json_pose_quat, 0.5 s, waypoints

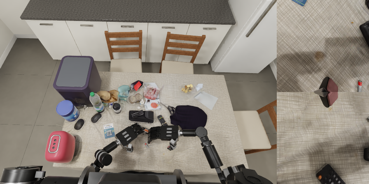R 306 -225 68, -78 49 -39, 61 43 -66, 113, tips -36 85 166, 54 205 223, 49 232 198, 57 250 164. L 311 35 51, -35 -79 -50, -85 5 52, 115, tips -32 -93 163, 49 -213 208, 49 -237 181, 44 -258 151. Camera 79 -17 1371, 47 1 -88, 3 -100 0
{"right": {"position": [0.306, -0.225, 0.068], "rotation": [0.547, -0.528, -0.646, 0.067], "gripper": 0.113, "thumb": [-0.036, 0.085, 0.166], "index": [0.054, 0.205, 0.223], "middle": [0.049, 0.232, 0.198], "ring": [0.057, 0.250, 0.164]}, "left": {"position": [0.311, 0.035, 0.051], "rotation": [0.483, 0.679, -0.539, 0.124], "gripper": 0.115, "thumb": [-0.032, -0.093, 0.163], "index": [0.049, -0.213, 0.208], "middle": [0.049, -0.237, 0.181], "ring": [0.044, -0.258, 0.151]}}

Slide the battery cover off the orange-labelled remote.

{"right": {"position": [0.305, -0.232, 0.067], "thumb": [-0.035, 0.086, 0.166], "ring": [0.058, 0.250, 0.164]}, "left": {"position": [0.309, 0.031, 0.052], "rotation": [0.483, 0.678, -0.539, 0.124], "gripper": 0.114, "thumb": [-0.031, -0.093, 0.163], "index": [0.050, -0.213, 0.208], "middle": [0.050, -0.237, 0.181], "ring": [0.044, -0.258, 0.152]}}
